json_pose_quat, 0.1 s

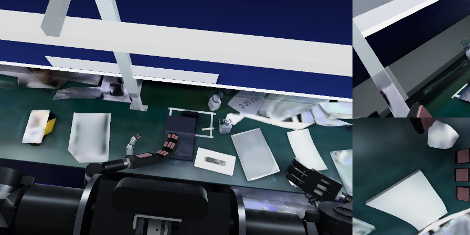R 255 -644 33, -23 62 -75, 96 29 -5, 80, tips -29 90 161, -4 173 197, -9 197 173, -8 216 143. L 389 143 112, 73 7 -68, -38 87 -32, 118, tips -31 -93 163, 56 -218 211, 50 -244 186, 47 -260 152. Camera 22 -24 1405, 34 2 -94, 11 -99 2
{"right": {"position": [0.255, -0.644, 0.033], "rotation": [0.296, -0.564, -0.747, -0.191], "gripper": 0.080, "thumb": [-0.029, 0.090, 0.161], "index": [-0.004, 0.173, 0.197], "middle": [-0.009, 0.197, 0.173], "ring": [-0.008, 0.216, 0.143]}, "left": {"position": [0.389, 0.143, 0.112], "rotation": [0.392, -0.247, 0.883, -0.072], "gripper": 0.118, "thumb": [-0.031, -0.093, 0.163], "index": [0.056, -0.218, 0.211], "middle": [0.050, -0.244, 0.186], "ring": [0.047, -0.260, 0.152]}}

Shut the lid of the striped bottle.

{"right": {"position": [0.256, -0.644, 0.043], "rotation": [0.295, -0.564, -0.747, -0.191], "thumb": [-0.029, 0.091, 0.161], "index": [-0.004, 0.174, 0.197], "middle": [-0.009, 0.198, 0.173], "ring": [-0.008, 0.217, 0.144]}, "left": {"position": [0.389, 0.143, 0.113], "gripper": 0.117, "thumb": [-0.030, -0.093, 0.163], "index": [0.056, -0.217, 0.211]}}
